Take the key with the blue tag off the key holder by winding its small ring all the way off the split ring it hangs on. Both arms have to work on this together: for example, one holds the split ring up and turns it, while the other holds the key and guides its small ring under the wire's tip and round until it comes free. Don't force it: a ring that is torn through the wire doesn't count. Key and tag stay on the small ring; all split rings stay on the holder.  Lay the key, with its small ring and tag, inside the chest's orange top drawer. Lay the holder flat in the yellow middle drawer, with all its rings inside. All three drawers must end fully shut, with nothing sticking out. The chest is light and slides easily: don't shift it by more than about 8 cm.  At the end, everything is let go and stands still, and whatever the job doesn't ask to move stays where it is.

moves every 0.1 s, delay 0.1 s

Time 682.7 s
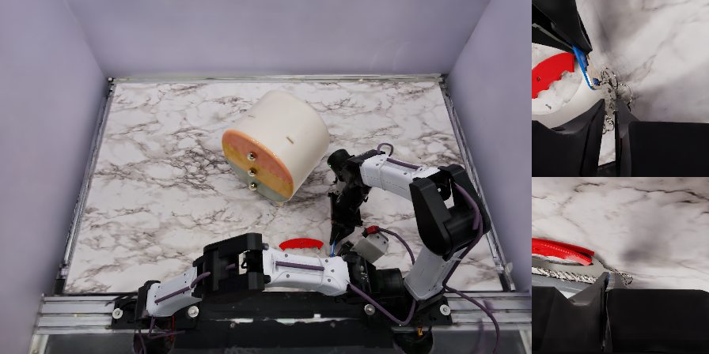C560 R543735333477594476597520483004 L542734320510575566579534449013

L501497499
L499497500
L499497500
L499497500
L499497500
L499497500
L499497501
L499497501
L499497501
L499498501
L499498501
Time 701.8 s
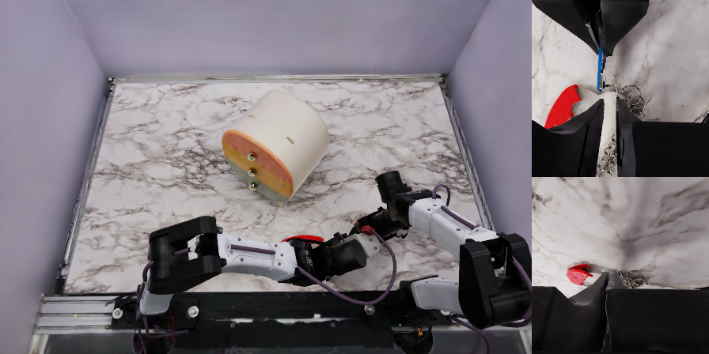C560 R552734331467594505541519411003 L543730325551571549548525416014

R501501499 L503504502501488501500
L502506502501487502500
R501501500 L500508502501486503500
L499508503502486503500
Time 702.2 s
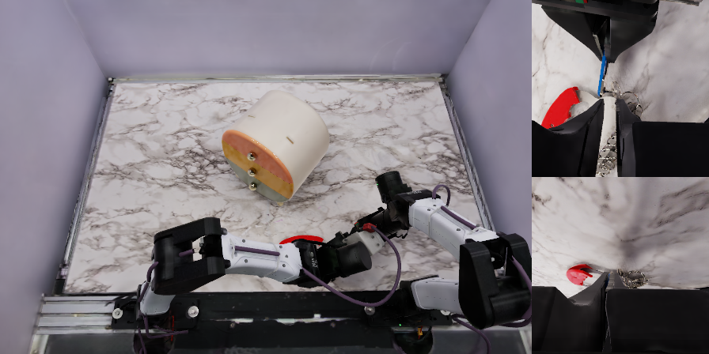C560 R552734331467594505541519411003 L544730325548570553555524420014

L499507503502486503500
R501501500 L498507503502486503500
L499507504502486503500
L499509504502489502500
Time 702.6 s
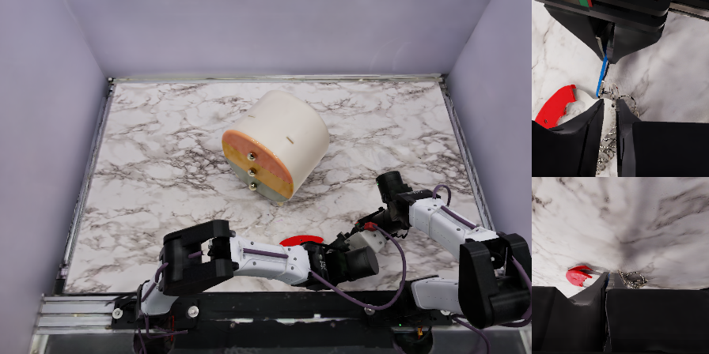C560 R552734331468595505541519411003 L545731326542570558562524426014

L499511505502492502500
L498511505502494502500
L498509504502495502500
L499507504502496502500
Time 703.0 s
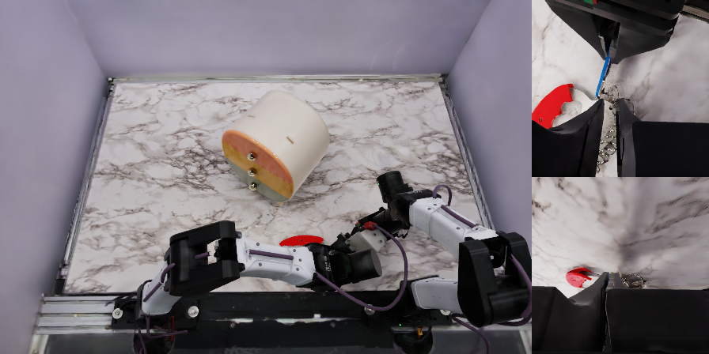C560 R553735331468595505541519411003 L545733326538570560566525429014

L499505504502496502500
L499505504502497502500
L499505504502497502500
L499504503502497502500
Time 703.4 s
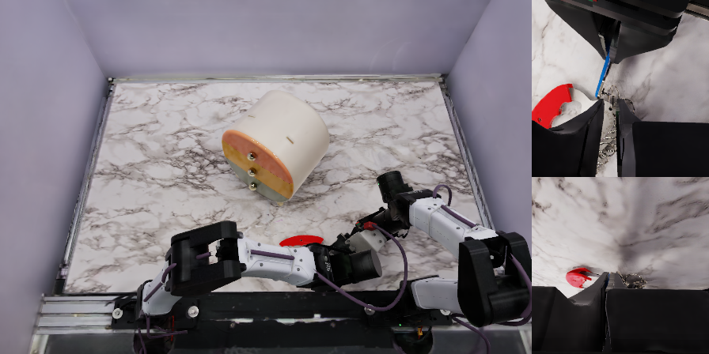C560 R553735331468595505541519411003 L545733326538570561566525430014

L500501502
L500498501
L501498500
L501498500
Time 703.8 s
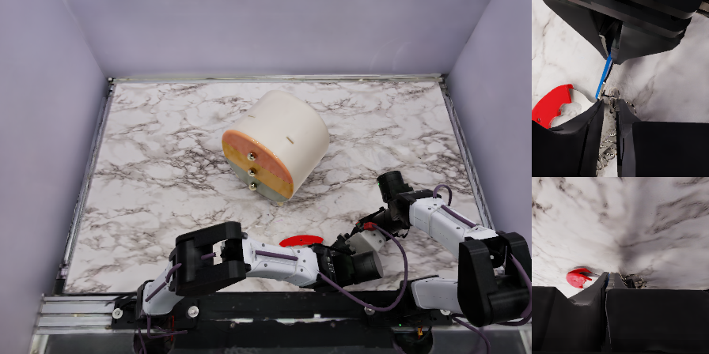C560 R553735332468595505541519411003 L545734327535570562568527431014

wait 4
L501499500
L501498499
L502497498500500499507
L503497497500500499507
